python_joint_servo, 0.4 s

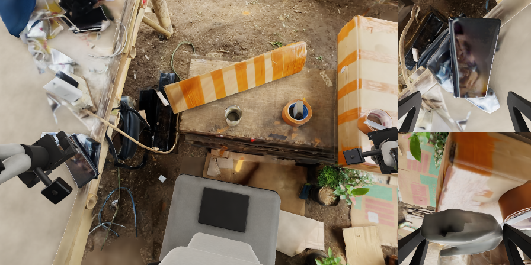R joints -53 77 -82 -102 -35 17 -49, 360 -438 215, 14 -39 -91, 94 34 0, 76. L joints -109 114 -109 -106 -36 -50 -52, 157 446 387, 9 9 -99, -75 67 -1, 89. Camera 162 28 919, 23 14 -96, 19 -98 -10
right.servo_j([-0.929, 1.339, -1.428, -1.773, -0.619, 0.304, -0.864])
right.gripper.move(0.076)
left.servo_j([-1.894, 1.991, -1.903, -1.855, -0.636, -0.878, -0.914])
left.gripper.move(0.089)

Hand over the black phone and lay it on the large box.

right.servo_j([-0.892, 1.315, -1.401, -1.706, -0.619, 0.270, -0.828])
right.gripper.move(0.035)
left.servo_j([-1.892, 1.979, -1.925, -1.824, -0.683, -0.884, -0.861])
left.gripper.move(0.090)
